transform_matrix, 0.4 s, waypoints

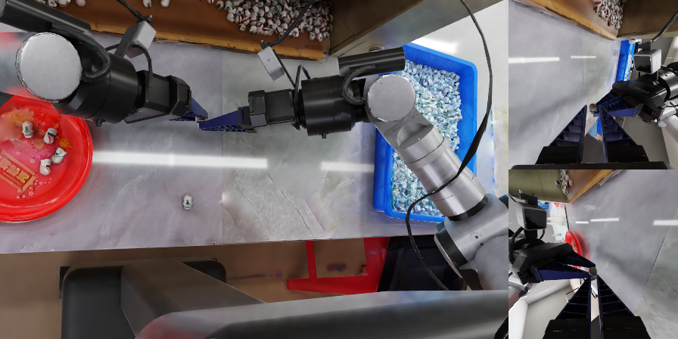R 296 6 73, -4 84 -55, 2 -55 -84, 12. L 311 21 75, 4 -84 -54, 3 -54 84, 26. Camera 155 200 715, 10 -40 -91, -1 -92 40
right matrix: 0.999 0.018 -0.035 0.296 0.040 -0.547 0.836 0.006 -0.004 -0.837 -0.547 0.073; gripper: 0.012
left matrix: 0.999 0.026 0.042 0.311 0.049 -0.539 -0.841 0.021 0.000 0.842 -0.539 0.075; gripper: 0.026

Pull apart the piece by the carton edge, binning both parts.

right matrix: 0.999 0.019 -0.036 0.296 0.041 -0.546 0.837 0.006 -0.004 -0.837 -0.547 0.073; gripper: 0.000
left matrix: 0.999 0.022 0.040 0.311 0.045 -0.541 -0.840 0.018 0.003 0.841 -0.541 0.073; gripper: 0.000
